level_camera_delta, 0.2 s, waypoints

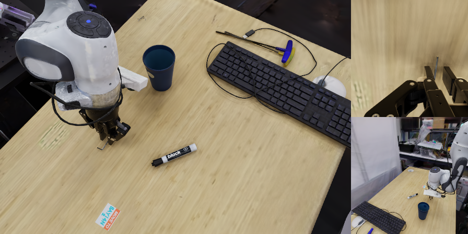R -188 678 285, -11 98 -18, 88 2 -47, 21. Camera 696, -1 89 45, 100 1 0

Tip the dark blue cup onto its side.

R501500500500500499499
